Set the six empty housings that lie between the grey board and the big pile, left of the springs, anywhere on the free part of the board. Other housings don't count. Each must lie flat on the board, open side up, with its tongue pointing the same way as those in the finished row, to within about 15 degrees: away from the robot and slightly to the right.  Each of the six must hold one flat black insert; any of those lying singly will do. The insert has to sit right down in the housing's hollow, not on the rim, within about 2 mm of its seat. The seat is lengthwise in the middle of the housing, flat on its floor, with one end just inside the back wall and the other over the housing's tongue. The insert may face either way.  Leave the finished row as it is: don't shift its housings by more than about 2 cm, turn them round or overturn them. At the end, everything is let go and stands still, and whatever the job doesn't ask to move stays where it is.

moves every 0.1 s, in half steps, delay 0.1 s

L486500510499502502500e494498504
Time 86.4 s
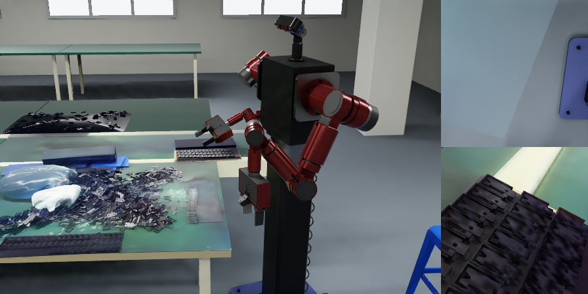C520 R471693805415540467454472584078e595656853 L524690595502600499464502593078e567667609

L447502534500504506500e477492517
L400500571502508511500e456482533
L364492608500514517500e441470547
L346478640498518523500e432460561
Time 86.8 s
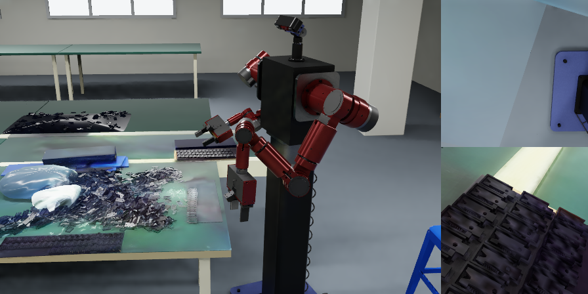C520 R471693805415540467454472584078e595656853 L509690606495600499468499595078e561664614

L341464664496520528500e430450571
L346450681493522531500e433442576
L366438686492524533500e439434576
L390432677492522533500e451436572
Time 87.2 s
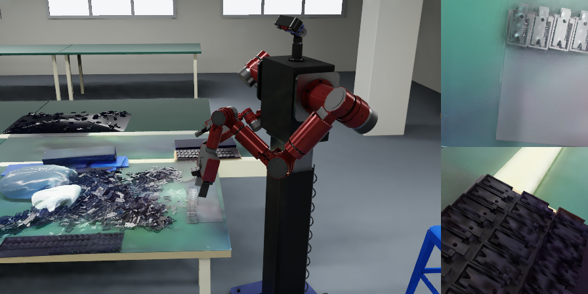C520 R471693805415540467454472584078e595656853 L475682642473596498483497598078e547654628

L416434653494518530500e463440563
L444444616494514523500e474452548
L469466570495510515500e485472529
L489486526498504506500e496490511
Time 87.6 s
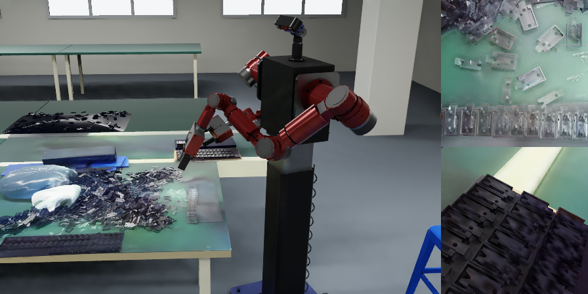C520 R471693805415540467454472584078e595656853 L458671671454589498495500600078e540643640

L499496504
hold
hold
hold
L500500500500500500460
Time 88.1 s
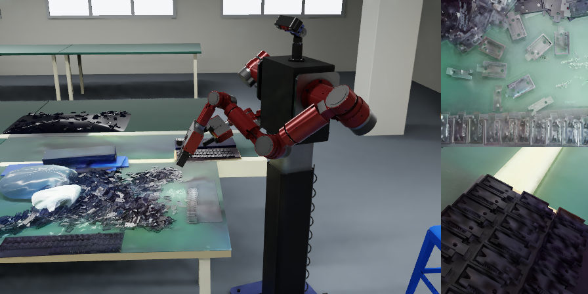C520 R471693805415540467454472584078e595656853 L457669673453588498496500600078e539642641

L500500500500500500460
L500500500500500500472
L500500500500500500490
L500500500500500500495
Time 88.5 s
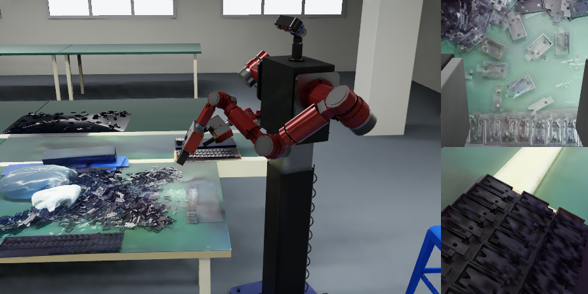C520 R471693805415540467454472584078e595656853 L457669673453588498496500600036e539642641

hold
hold
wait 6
L492514497e502504501
L474554491501504498500e508514503
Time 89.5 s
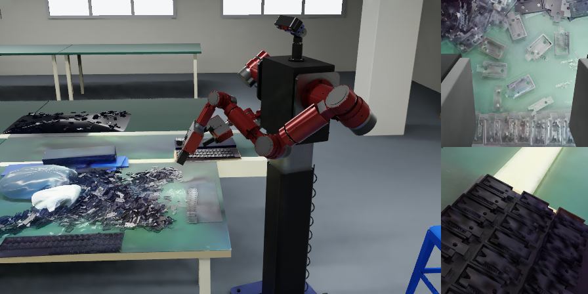C520 R471693805415540467454472584078e595656853 L457670672452588498496500600033e539642641

L461600480501508496500e513522505
L463636472500508494500e518528504
L477650470499510491500e517526506
L492634474499510491500e514522507
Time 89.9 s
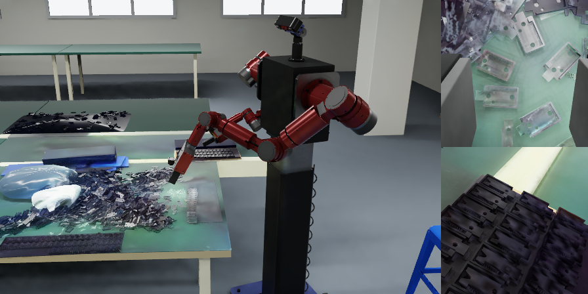C520 R471693805415540467454472584078e595656853 L449692668454589501503500600033e542646642

L503588486499506496500e511516504
L504536495e506508502
L503508499
hold
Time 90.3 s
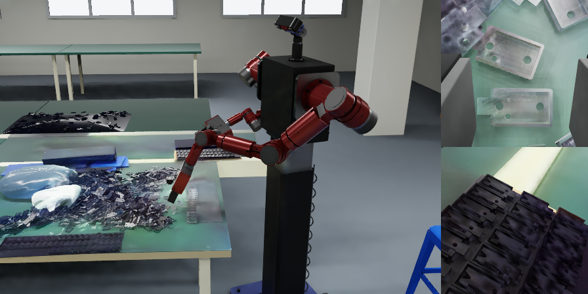C520 R471693805415540467454472584078e595656853 L449707665457590503506500600033e544649642

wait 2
L496510501
L491520501
L494512500
L496510501
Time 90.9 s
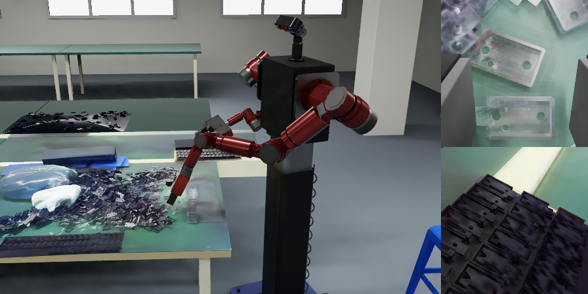C520 R471693805415540467454472584078e595656853 L448709666457590503507500600033e543648643

L493516502
L496516501e489484490
L496512501e490486488
L494512494
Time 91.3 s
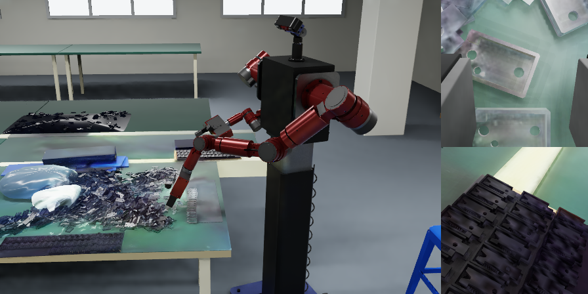C520 R471693805415540467454472584078e595656853 L447712666457590503507500600033e542646642

L496512499
L497508501
L500502500501500498495
L500500500500500500495
